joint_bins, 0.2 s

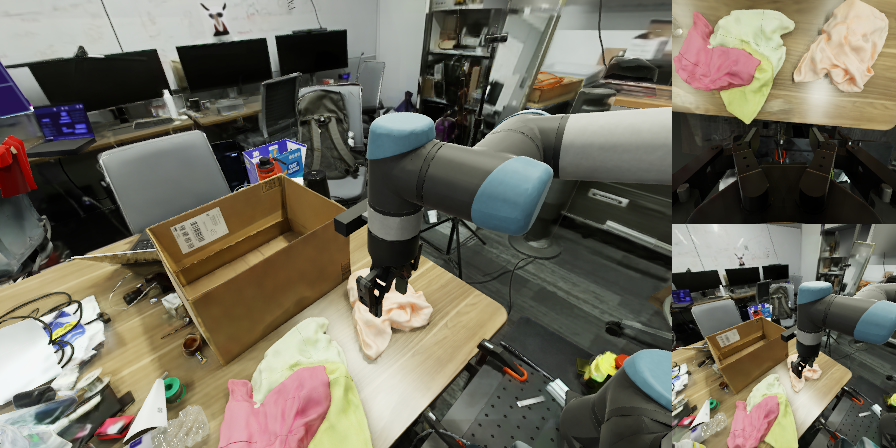R joints -188 -104 117 -103 -89 5, 394 84 325, 0 2 -100, -22 -98 -2, 60. Camera 258 402 738, 48 -65 -59, -83 -55 -7

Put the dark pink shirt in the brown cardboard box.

146 154 121 109 127 98 180
